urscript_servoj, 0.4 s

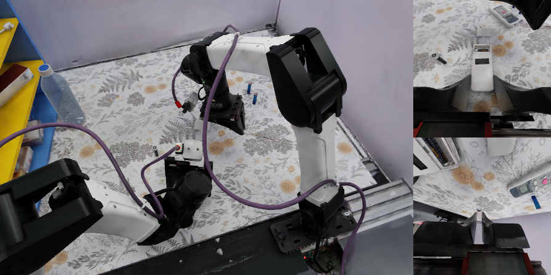R joints 23 114 86 -73 5 -30, 286 -221 69, -14 -17 -98, 80 -60 -1, 12. L joints -74 113 44 38 -45 -23, 227 -72 22, 85 -38 -37, -41 -91 0, 55. Camera -137 3 702, 55 -17 -82, -31 -95 0
servoj([0.3953, 1.9927, 1.5053, -1.2739, 0.0955, -0.5224]) # right
rq_move(219) # right
servoj([-1.2924, 1.9696, 0.7674, 0.6624, -0.7768, -0.4030]) # left
rq_move(89) # left

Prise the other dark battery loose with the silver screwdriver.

servoj([0.3929, 1.7652, 1.4838, -1.1914, -0.1623, -0.6485]) # right
rq_move(255) # right
rq_move(134) # left
